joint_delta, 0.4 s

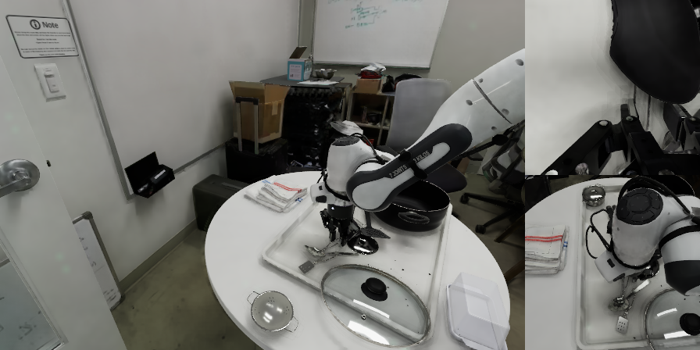R joints -10 78 12 -65 -24 138 -69, 709 -24 19, -3 -7 -100, -99 14 2, 31. Camera 434 606 598, 61 -64 -47, -72 -69 -1

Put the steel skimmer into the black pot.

R494515508515507503492469
